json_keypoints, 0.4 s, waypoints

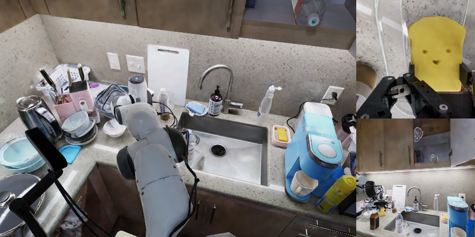R 697 479 58, 19 12 -97, -54 84 -1, 62. Camera -107 -10 977, 67 23 -70, 33 -95 0
{"arm": {"points": [673.5, 465.3, 174.9, 719.0, 444.9, 58.3, 674.4, 513.8, 57.7]}}

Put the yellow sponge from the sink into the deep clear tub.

{"arm": {"points": [672.7, 464.8, 176.7, 721.4, 439.3, 60.1, 670.0, 518.2, 59.4]}}
